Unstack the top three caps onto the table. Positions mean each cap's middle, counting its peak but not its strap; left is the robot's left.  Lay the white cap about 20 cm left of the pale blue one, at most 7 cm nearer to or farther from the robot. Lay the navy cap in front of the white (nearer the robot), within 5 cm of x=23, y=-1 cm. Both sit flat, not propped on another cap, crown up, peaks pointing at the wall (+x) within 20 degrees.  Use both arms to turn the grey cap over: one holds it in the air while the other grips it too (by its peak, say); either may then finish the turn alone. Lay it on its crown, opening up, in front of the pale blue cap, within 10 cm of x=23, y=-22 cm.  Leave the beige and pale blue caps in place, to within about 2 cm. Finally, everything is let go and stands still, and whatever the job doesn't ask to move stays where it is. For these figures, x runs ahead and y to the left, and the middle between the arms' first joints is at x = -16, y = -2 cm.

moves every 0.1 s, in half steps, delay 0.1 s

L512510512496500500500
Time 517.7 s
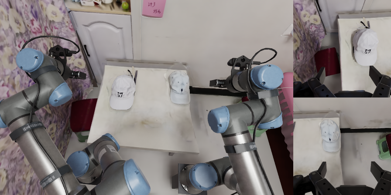C559 R593662366502587549600501494088 L414666377504589546600499493088

L524522522491500500500
L551546547481502502500
L565560564475502503500
L585576582469502504500
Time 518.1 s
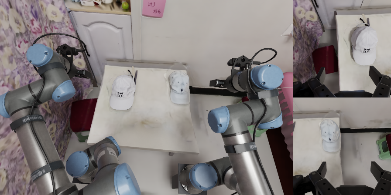C559 R593662366502587549600501494088 L420672382504592539600499492088

L586580585467500505500
L591582586467502505500
L591582586467502505500
L587584583468502502500
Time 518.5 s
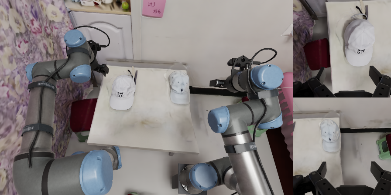C559 R593662366502587549600501494088 L436687397502598519600500491088

L584586580470500503500
L573590572478500501500
L568592565486500502500
L558592557494500501500
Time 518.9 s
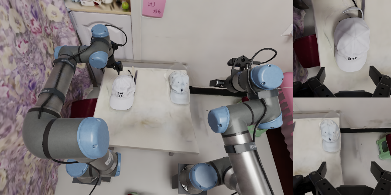C559 R593662366502587549600501494088 L451703411500600502600500491088

L552590551
L537568536
L527552525
L512524512
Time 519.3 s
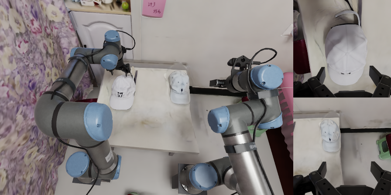C559 R593662366502587549600501494088 L459717419500600500600500491088

L505510506
hold
hold
L500510500500502500476
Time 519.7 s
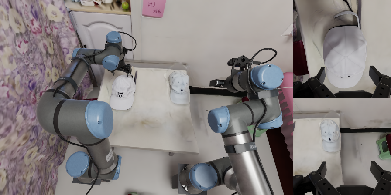C559 R593662366502587549600501494088 L460719420500600500600500491088

L500522500500502500476
L502546499500502500460
L502562499500500500474
L502564499500500500476
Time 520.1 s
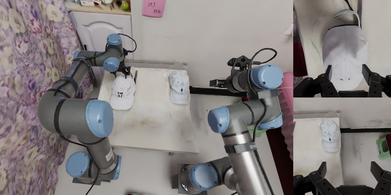C559 R593662366502587549600501494088 L460724420500600500600500490058

L500556500500500500488
L500538500500500500495
L500524500
L500510500500500500461
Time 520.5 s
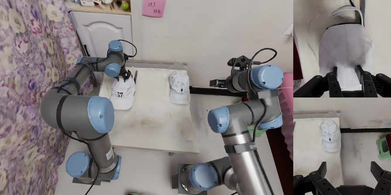C559 R593662366502587549600501494088 L460733420500600500600500490040

L500506500500500500461
L500502500500500500462
L500502500500500500478
L500502500500500500483
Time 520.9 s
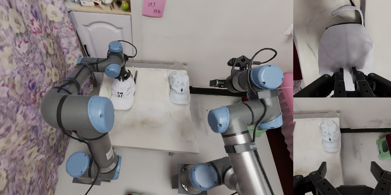C559 R593662366502587549600501494088 L460734420500600500600500490017

L500502500500500500483
L500486500500500500483
L500470500
L502430499500506500490
L503400501500510500490
L508378503500532500490
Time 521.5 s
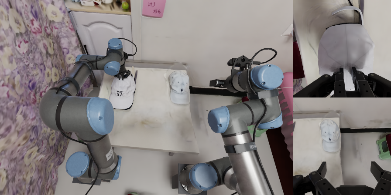C559 R593662366502587549600501494088 L460727420500600499599500489017

L513376505500548500490
L529392506502576499490
L542412509502592499490
L562444511502610499490
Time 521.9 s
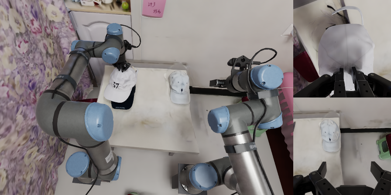C559 R593662366502587549600501494088 L464707421500600499590500455017

L572462513500616500490
L581480513500618500490
L582484515500618500490
L585490516500618500490
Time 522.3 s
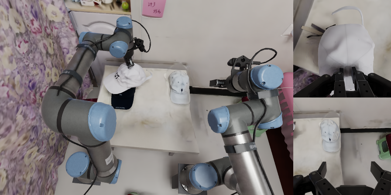C559 R593662366502587549600501494088 L477700423500600500536500407017

L585492516500620500490
L585498516500620500490
L585502516500620500490
L586508515500618500490
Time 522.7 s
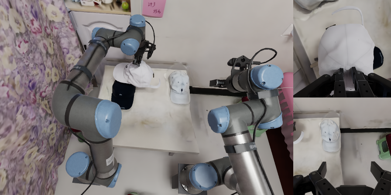C559 R593662366502587549600501494088 L492699426500600500461500408017

L586510515500618500490
L585518516500616500490
L582524515500616500490
L568550512500600500490
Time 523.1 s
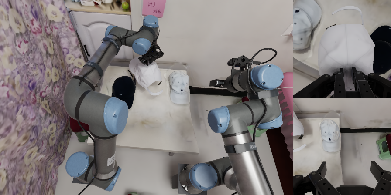C559 R593662366502587549600501494088 L507702429500600500409500459017

L555572509500584500490
L534602506500556500490
L521620501500538500490
L509626500500518500490
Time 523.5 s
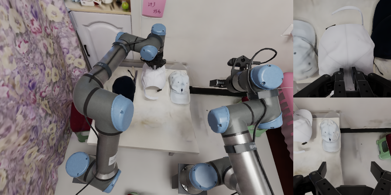C559 R593662366502587549600501494088 L516716431500600500400500507017

L504622500500510500490
L502598499
L500578500
L500544500
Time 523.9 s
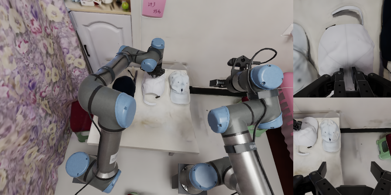C559 R593662366502587549600501494088 L517737431500600500401500514017

L500528500
L502508499500500500527
L502504499500500500527
L500500500500500500527
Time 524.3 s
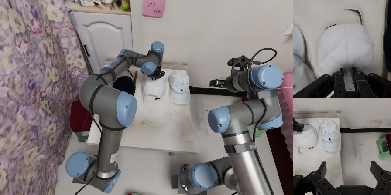C559 R593662366502587549600501494088 L517742431500600500401500514022

L500498500500500500518
L500498500500500500506
hold
hold
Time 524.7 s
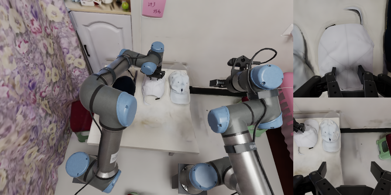C559 R593662366502587549600501494088 L517742431500600500401500514044

L500478500500500500518
L500458500500500500518
L487424500500500500521
L472408497500500500508
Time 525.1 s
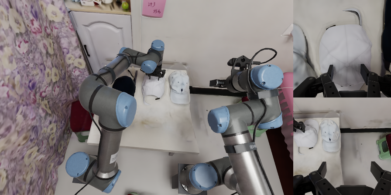C559 R593662366502587549600501494088 L517737430499600499401500514060

L431418495
L400442489
L365472486
L355484482502498499500
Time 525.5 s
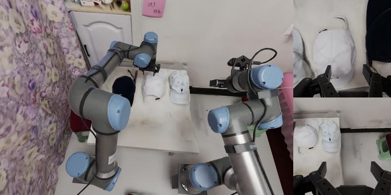C559 R593662366502587549600501494088 L504724429499600499401500514066

L348496483502498499513
L353500483502498499513
L365510486500498500521
L376516485500498500510
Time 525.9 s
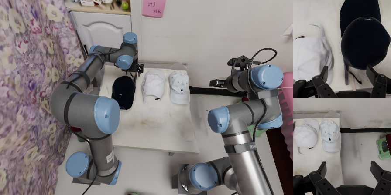C559 R593662366502587549600501494088 L477724426500600500401500513079

L411518489500500500508
L437514492
L472508497
L487502500
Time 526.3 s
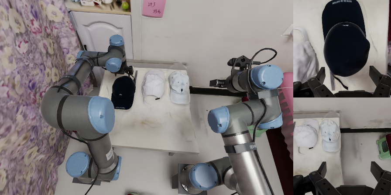C559 R593662366502587549600501494088 L461727424500600500401500512088

hold
hold
L498510501500500500477
L498520501500500500477
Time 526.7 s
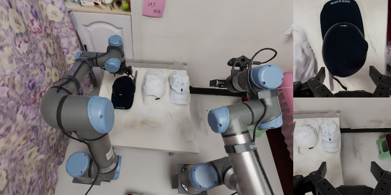C559 R593662366502587549600501494088 L461727424500600500401500512087

L500546500500500500460
L501564502500500500474
L501568502500500500475
L501560502498500501489
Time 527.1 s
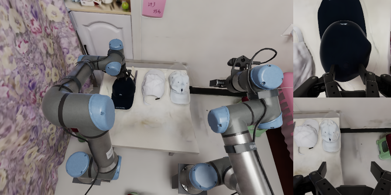C559 R593662366502587549600501494088 L461735424500600500401500512048

L500540500498500501495
L502526499
L502510499500500500461
L502508499500500500461
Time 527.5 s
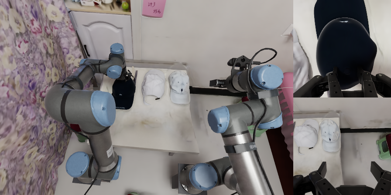C559 R593662366502587549600501494088 L461741425500600500401500512039

L501504497500500500462
L501504497500500500478
L501502497499500498483
L501502497499500498483
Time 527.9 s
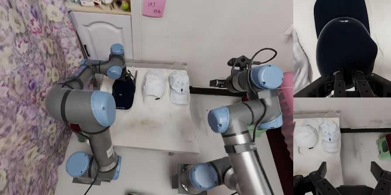C559 R593662366502587549600501494088 L461742425500600500401500512017

L501502497497500499483
hold
hold
hold
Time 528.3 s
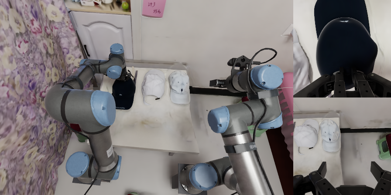C559 R593662366502587549600501494088 L461742424500600500401500512017

hold
L500486500
L500470500
L500432500500496500490
L501402502503492501490
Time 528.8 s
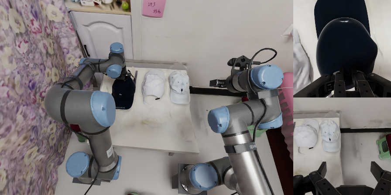C559 R593662366502587549600501494088 L461739424500600499401500512017

L503376496503474501490
L507370492503460501490
L517382474502432499490
L525400459502418499490
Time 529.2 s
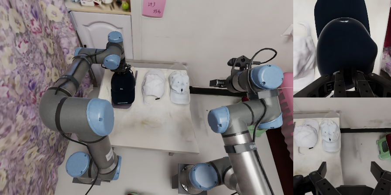C559 R593662366502587549600501494088 L461718423500600500400500493017

L538434436500398500490
L546452423500390500490
L552474409500382500490
L555478406503382501490
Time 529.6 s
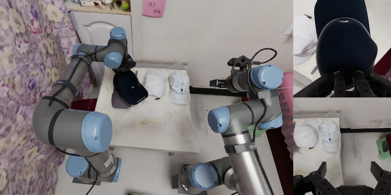C559 R593662366502587549600501494088 L468706411500600500425500434017

L558486402501382502490
L556488403501382502490
L555494401500382500490
L557498400502382499490
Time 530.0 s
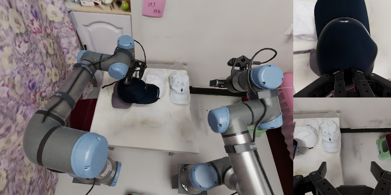C559 R593662366502587549600501494088 L479704393499600500491500400017

L559504400502382499490
L559508400502380499490
L559512400500382500490
L557516400500382500490
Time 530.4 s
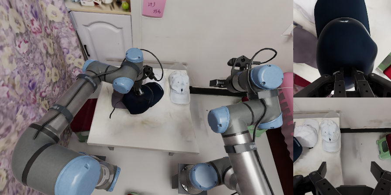C559 R593662366502587549600501494088 L490706375499600500563500422017

L551536415500394500490
L543554427502404499490
L529586453500432500490
L519606469500450500490
